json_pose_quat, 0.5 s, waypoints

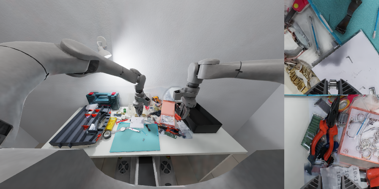R 189 -269 155, 0 0 -100, 100 -4 0, 26. L 287 44 69, 1 0 -100, -78 62 -1, 15. Base. Camera -238 24 585, 86 0 -50, 0 -100 0
{"right": {"position": [0.189, -0.269, 0.155], "rotation": [0.001, -0.720, -0.694, 0.001], "gripper": 0.026}, "left": {"position": [0.287, 0.044, 0.069], "rotation": [0.002, -0.436, 0.900, -0.003], "gripper": 0.015}, "base": [0.000, 0.000, 0.000]}

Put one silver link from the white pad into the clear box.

{"right": {"position": [0.189, -0.270, 0.155], "rotation": [-0.001, -0.721, -0.693, 0.000]}, "left": {"position": [0.325, 0.045, 0.076], "rotation": [0.016, -0.564, 0.825, -0.031], "gripper": 0.010}, "base": [-0.001, 0.000, 0.000]}
